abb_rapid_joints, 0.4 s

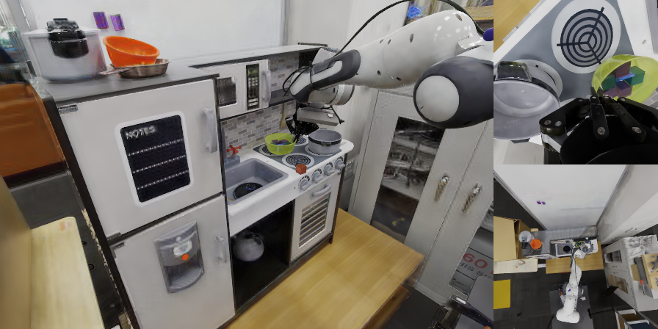R joints -16 58 -10 -58 20 133 8, 813 -297 57, 36 0 -93, 59 77 23, 4. Camera 221 457 469, 67 -57 -48, -66 -75 -3
MoveAbsJ [-15.8,57.9,-10.0,-58.2,20.4,133.5,7.8], vmax, fine, tool0;
g_MoveTo 3.7;

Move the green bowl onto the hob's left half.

MoveAbsJ [-11.7,44.2,-12.9,-82.9,21.2,144.6,12.2], vmax, fine, tool0;
g_MoveTo 0.0;
